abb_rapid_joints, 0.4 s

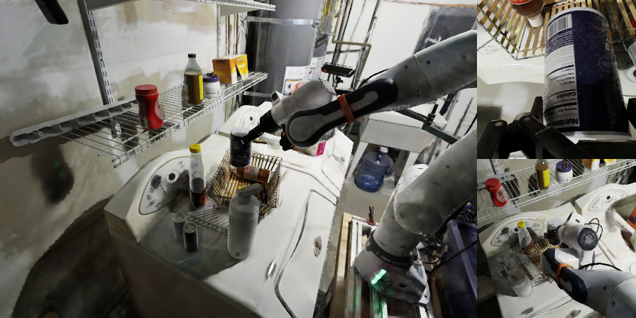R joints -12 -22 10 -153 22 177 -17, 552 -50 237, 71 -6 -70, 9 100 0, 82. Camera 261 662 628, 34 -78 -53, -90 -43 5
MoveAbsJ [-12.5,-22.0,10.4,-152.8,21.7,176.7,-16.7], vmax, fine, tool0;
g_MoveTo 82.3;

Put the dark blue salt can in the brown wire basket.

MoveAbsJ [-4.7,-16.0,4.3,-155.1,24.8,185.5,-20.1], vmax, fine, tool0;
g_MoveTo 41.8;
